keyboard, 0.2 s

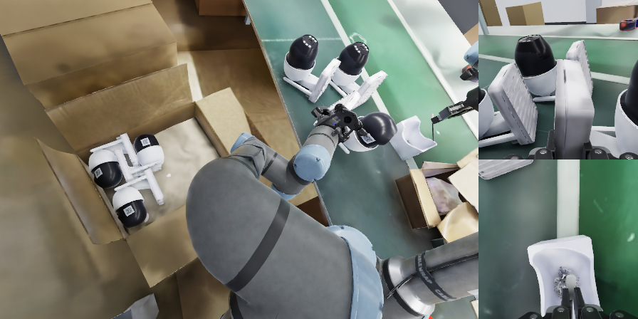R 820 577 448, -8 100 5, 95 7 30, 8. L 440 596 429, 56 37 74, 76 13 -63, 25. Camera 736, 19 91 38, 98 -21 0

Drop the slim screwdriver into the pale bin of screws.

R> a2 f15 s2 x8 L> d1 f14 s2 i1 x25
